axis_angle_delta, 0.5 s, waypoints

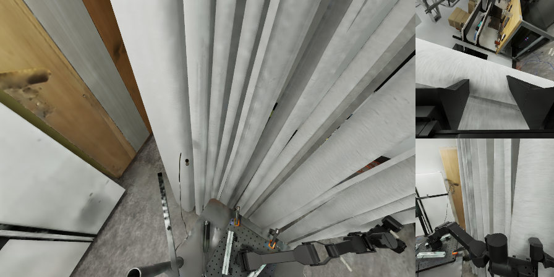R 516 -519 199, 84 -55 -4, -22 -28 -93, 62. Camera -38 193 1127, 43 28 -86, 54 -84 0

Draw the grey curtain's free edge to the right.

position: -1.2 -2.1 -0.4; rotation: 0.13 0.04 -0.99 3.4; gripper: 5.7
